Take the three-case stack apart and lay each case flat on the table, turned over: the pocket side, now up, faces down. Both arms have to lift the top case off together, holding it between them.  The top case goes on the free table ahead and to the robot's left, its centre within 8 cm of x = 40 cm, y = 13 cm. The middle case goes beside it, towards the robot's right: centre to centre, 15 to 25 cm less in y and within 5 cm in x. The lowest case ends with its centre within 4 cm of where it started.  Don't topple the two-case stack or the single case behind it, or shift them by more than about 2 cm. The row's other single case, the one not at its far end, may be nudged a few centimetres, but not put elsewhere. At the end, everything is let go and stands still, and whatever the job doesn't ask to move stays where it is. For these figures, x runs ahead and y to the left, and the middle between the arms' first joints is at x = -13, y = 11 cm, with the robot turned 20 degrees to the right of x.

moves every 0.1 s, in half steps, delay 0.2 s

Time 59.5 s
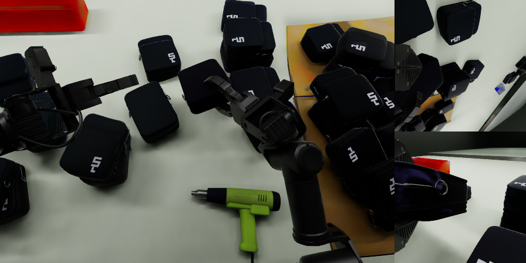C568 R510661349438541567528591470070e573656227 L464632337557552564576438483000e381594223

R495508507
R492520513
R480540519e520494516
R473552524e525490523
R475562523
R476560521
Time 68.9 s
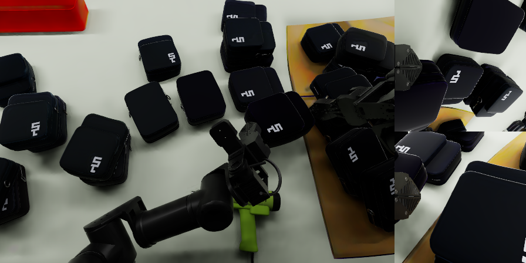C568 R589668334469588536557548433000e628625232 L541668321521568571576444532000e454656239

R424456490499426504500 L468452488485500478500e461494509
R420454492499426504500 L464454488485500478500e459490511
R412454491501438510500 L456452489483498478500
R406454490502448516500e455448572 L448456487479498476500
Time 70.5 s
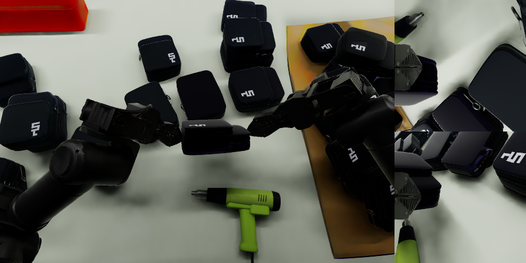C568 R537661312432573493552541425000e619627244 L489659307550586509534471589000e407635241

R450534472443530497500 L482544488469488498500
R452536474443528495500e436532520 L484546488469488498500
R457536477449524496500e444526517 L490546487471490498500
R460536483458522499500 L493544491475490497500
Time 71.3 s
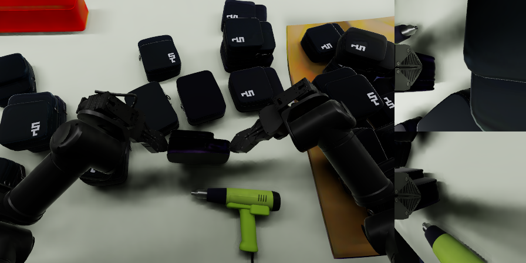C568 R527678305431567472517477404000e604636248 L479676305551585488517504599000e405633241

R497510494 L505514491
R507506493e499508490 L497506492
R516498498513494504500e508510481 L487498494510508499500
R523494503523492503500 L476494499520510501500
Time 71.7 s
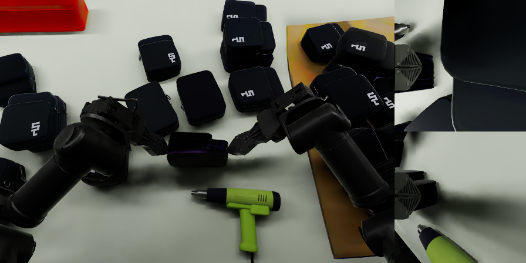C568 R527682304431566471517475405000e603637247 L479681304552585486517506598000e405634239

R519492504539488503500 L480490499534516502500
R513492504553482503500 L488492500544520500500
R506492501561478504500 L491492495551524502500
R506494501563478504500e531514440 L491494493553526503500
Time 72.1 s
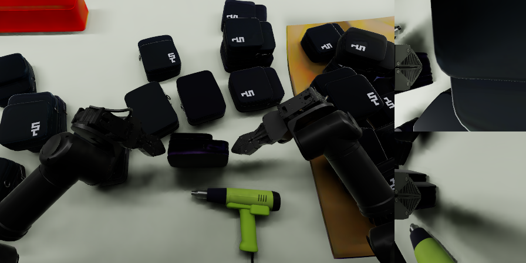C568 R531681305431570480525497403000e608638242 L476680305551586498526487596000e399631232

R504496499563476500500e527512442 L493494493551526508500e465472432
R502496500562478498500 L495498493552526510500e472470439
R502494502562478496500 L501498492551526508500
R502496502562476494500 L499500492552526512500
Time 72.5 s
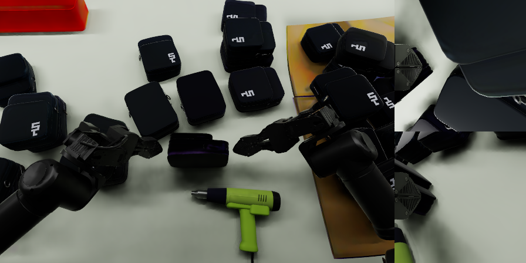C568 R531680306432573502540540418000e615640231 L474678306549584524543453577000e390624220

R500496502563478490500 L501500492552524513500
R502496500563478490500 L503502490550524514500
R499494496561478488500 L504504487548522516500e491476475
R501496496560482484500e516498450 L505502489551520518500e498496472
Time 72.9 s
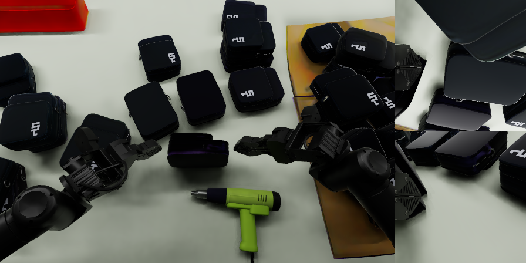C568 R531679308434570525554569452000e622637222 L474676307549573548559432543000e384614212

R495492495560482482500e511502446 L507502489551518518500
R495492493560484482500 L505502489549518520500
R495492493562486480500 L503508490549516520500
R495496491560486478500 L501508492551514522500
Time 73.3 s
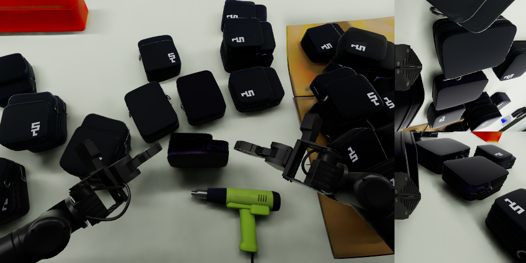C568 R532677309437561548567574494000e625636213 L474675307548556567573432505000e384613207

R492500487557488477500 L501514490549510522500
R492504485559492474500 L501514492551510524500
R490506481554494477500e478516440 L501514494547508522500e544564450
R487508479548494480500 L499514496545506522500e547560456
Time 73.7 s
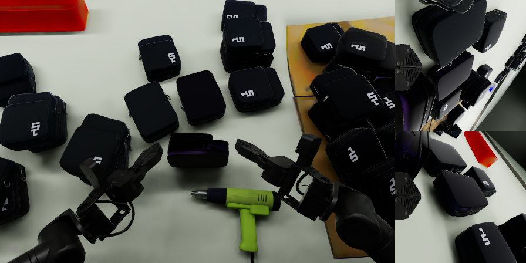C568 R532676310442545568579553531000e627636202 L475674306548534581582450473000e388622199

R493508489536496485500 L496510499532504516500
R493510489525498491500 L496512499522502511500
R498504496512500496500 L498502500511502505500
R496504497 L498504500
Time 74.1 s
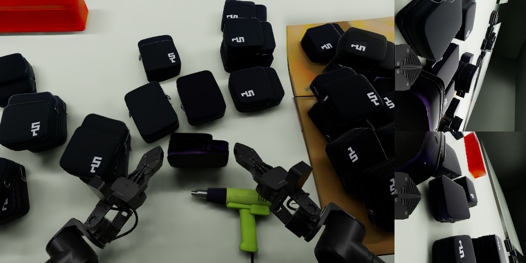C568 R531676308445529578583529547000e623638194 L476676305548517586586472457000e395632192

hold
hold
hold
hold
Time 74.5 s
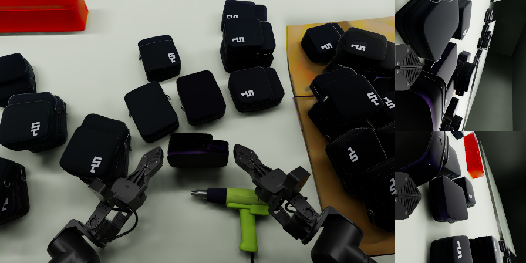C568 R531677307446528579583527548000e622639193 L475676305549515586586474456000e397633191

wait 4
R499500494 L501500496
R496500488 L501500492
R492500481 L506500485500502500500
R489502477500502500500 L512500482
R481502480 L520500483
R476502483 L527500487
R475500491 L527500490
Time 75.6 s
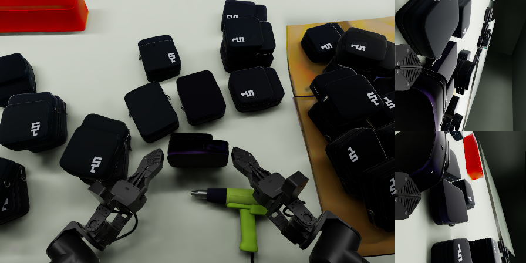C568 R529677304446527580584527548000e622639191 L476676303549515586586474455000e396633191

R477500497 L526498495
R484492500 L518492498
R483484496 L521484493
R485464494 L519464492502506498500
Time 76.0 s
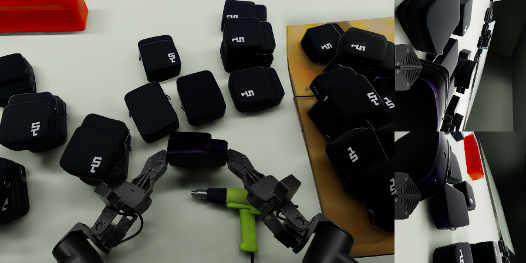C568 R525677303447527580584526547000e619641191 L479676303548515586586474457000e398634190

R485444492 L519446492502506498500
R485434494e506494499 L519434492502506498500
R485432494e504496499 L521432489502506498500e480470499
R487446494 L521446489502506498500e487480494
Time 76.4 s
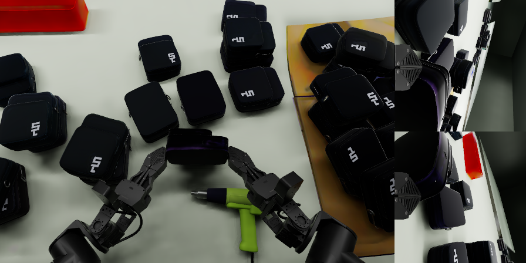C568 R525671304448528580585526546000e620640192 L479670304548516586587475457000e395631191

R485460492 L519460488
R485478490 L519478488
R485486490 L519486488
R485492490 L519492488
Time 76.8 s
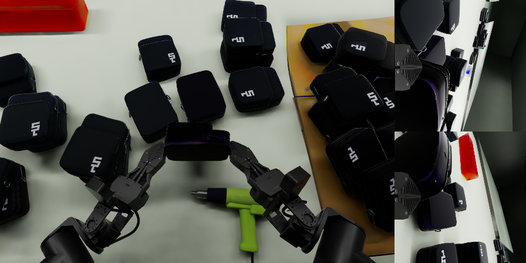C568 R525663304448528581585525546000e621640192 L479662304548515586587475457000e392627192

R485492490 L519492488
R485492490 L519492490
R485492490 L519492490
R485492490 L519492488
R485492490 L519492488
R485492490 L519492488
R485492490 L519492490
R485492490 L519492490
R485492490 L519492488
R485492490 L519492488
R491490493491498509500 L523488491493504493500
R496486497482498514500 L530484494486504486500
R506476503469496526500 L540472499475504475500
R515468510460496533500 L546466500465502466500
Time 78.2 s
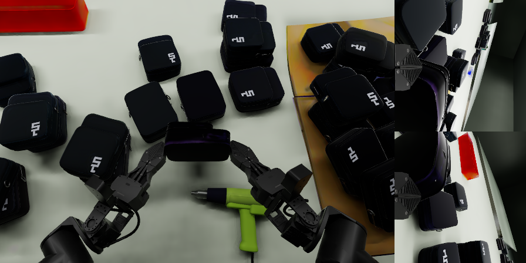C568 R526662305448530580585530544000e622639193 L480662304548518586586471458000e391626192

R524460517454496538500 L555454501461504461500
R527458519451496541500 L557454503456504459500
R531464520449498541500e521480542 L561452506458502459500e518532516
R533466522449500539500e518480544 L563454506458498457500e532550514
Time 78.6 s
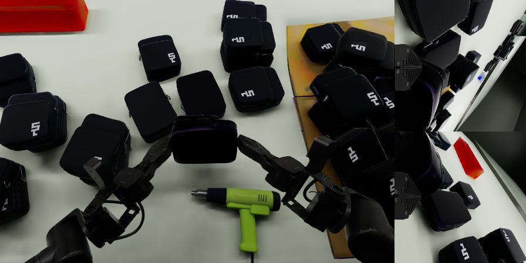C568 R532659308439541568573562529000e627635198 L485659307551530581576441474000e391627196

R542470525448504535500 L570460509458490457500
R552476528449508529500 L582464510459486461500
R567484534448516521500 L598472508459478461500
R571490537445518515500 L604474513459470461500e675626528
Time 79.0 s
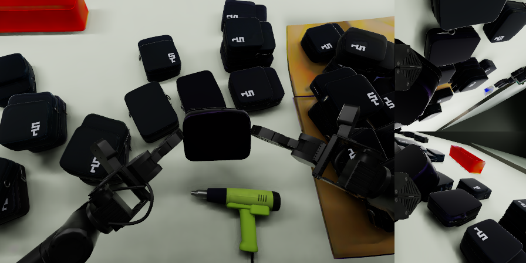C568 R541654313430547553554584497000e631630208 L494655310553541574557418505000e400638200

R576492541447520513500 L610480512457468461500e704606530
R574492539447520515500 L609484514455468461500
R576500539454524504500e491498543 L613494516460470469500
R578506542461524493500e484508544 L615502518462472475500
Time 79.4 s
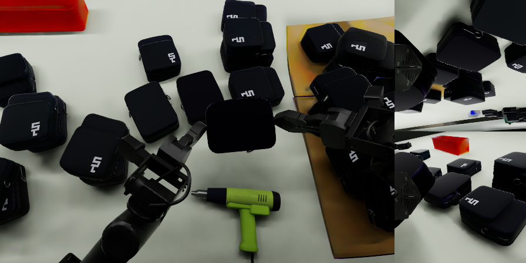C568 R557653320431559542541580456000e634624217 L509653315545553572529415544000e433659207

R576512545475526477500 L615522520466474484500e609484609
R579520548485528462500 L618532521469478494500e547458677
R565534536491522461500 L602540521478484503500
R548542528493516465500e490498530 L585542521487488506500
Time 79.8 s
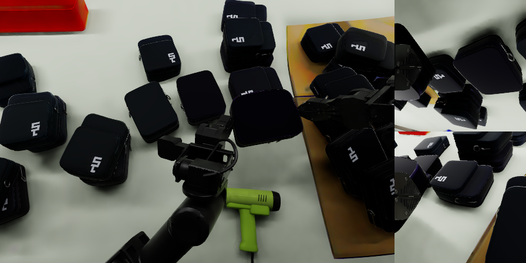C568 R576657329448576538537561429000e633623225 L528657319538565565502429570000e463661221

R522556511495506478500 L556552509493494505500
R496562502497500492500 L531552506
R485572494 L518560496
R478578489 L513566490e492512481
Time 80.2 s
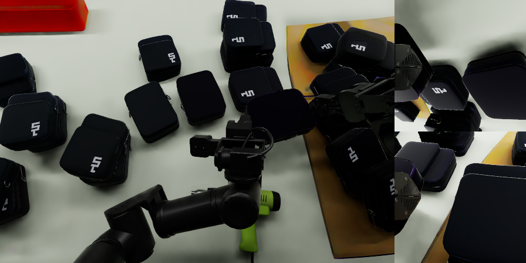C568 R588665336471587541540550423000e631622230 L541668324531572562496436577000e466652246

R478572487 L511560489e492510483
R478564487 L511552491
R480554488 L513542492
R480546488 L511536493
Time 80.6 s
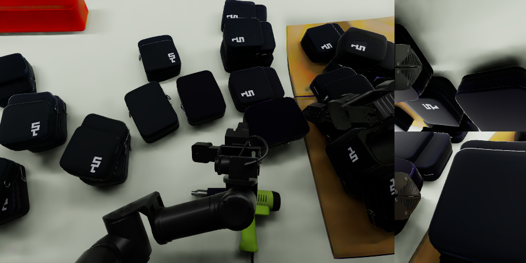C568 R588678336472587541540549423000e630625229 L541681324530572562496436577000e465654242

R481536490 L511524493
R481532490 L511520493e496500502
R489524493 L505514491e489498509
R495518495 L498512486
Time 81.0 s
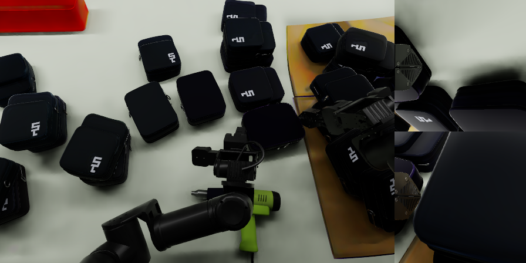C568 R588686336472587541540549423000e629627228 L541688324530572562496436576000e464656239

R508500497 L494492487
R520486499 L488480485
R526458499 L490456485
R525442493 L496440482
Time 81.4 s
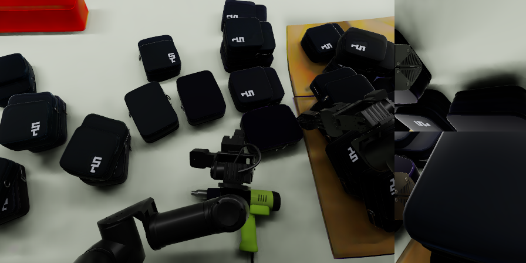C568 R588688335469587539541549423000e629627228 L539688322531573561497436577000e461655240

R523420487508494499500e523478477 L501418478508508503500
R524410481512490498500e530470468 L499408474513512506500
R529408478518486498500 L487402473520518512500e468490518
R533412478520482497500 L475402475526524517500e450496506
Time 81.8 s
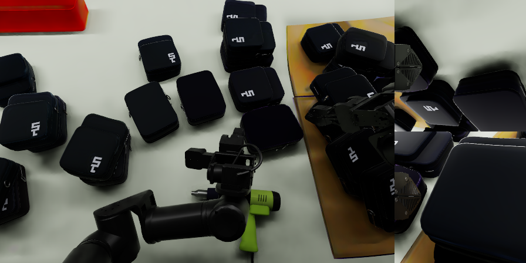C568 R591674333468586541543551426000e633622225 L537676318531572562501434575000e457653245

R534432484520484495540 L442420491527530519540
R533448490518488496540 L422428506527536523540
R525466493516488496540 L396432523530540526540
R526472497516490496540e507490477 L389436530532544526540e299410477
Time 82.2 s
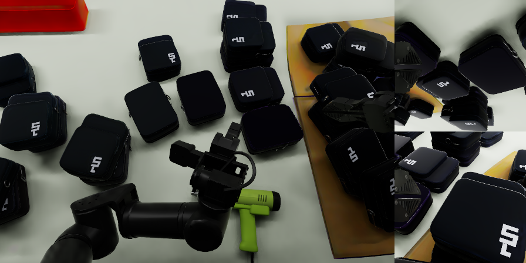C568 R596658330464579549551561439015e640613218 L528658315534565568523424561016e442648248

R526478499516490496540e503498479 L378434536534542526540e300382447
R524476501518490498540 L377436534532542526540
R524476501516492496540 L376436536532542528540
R524476501516492496534 L372434541534540530533
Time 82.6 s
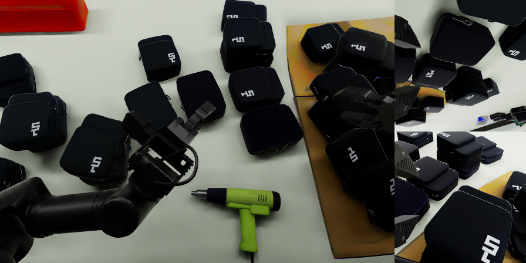C568 R600651330460573555557567452067e642610214 L506648321545558568553421532069e404628243

R522478501516492498522 L378442542530536528521
R522480501514492498510 L384450541528532527510
R516486502510494499500 L412462534521524520500
R514490502508496499500 L435476525514516514500
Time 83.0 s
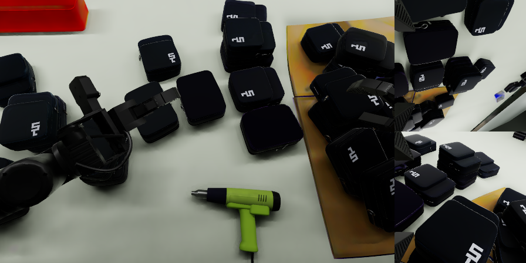C568 R604646330458567561562570465106e642610211 L483636328555552565572430495107e383599228

R508496499 L471488512507508507500
R506500499 L487496506
hold
hold
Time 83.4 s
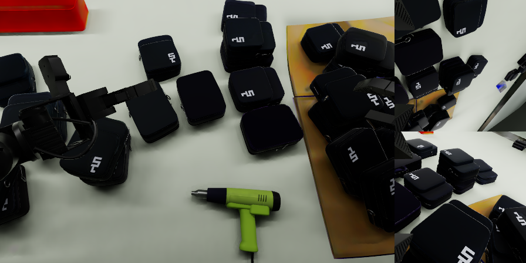C568 R606644330456564563563572470108e642611210 L472632332557551564576437482108e381592222

hold
hold
hold
hold
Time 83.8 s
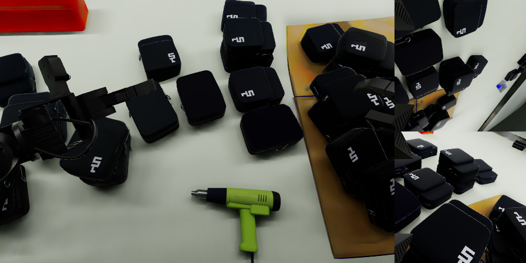C568 R606644330456565563563572470108e642611210 L472632332557552564576437482108e381592222

hold
hold
hold
hold
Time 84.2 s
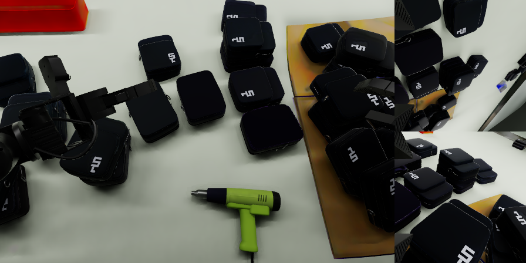C568 R606644330456565563563572470108e642611210 L472632332557552564576438482108e381592222

hold
hold
hold
hold
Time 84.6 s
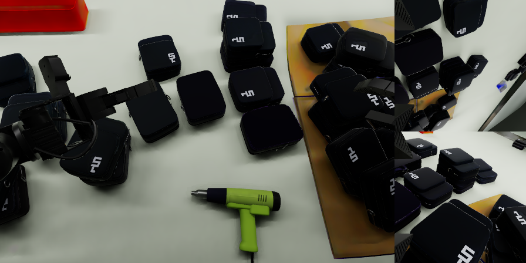C568 R606644330456565563563572470108e642611210 L472632332557552564576438482108e381592222

done
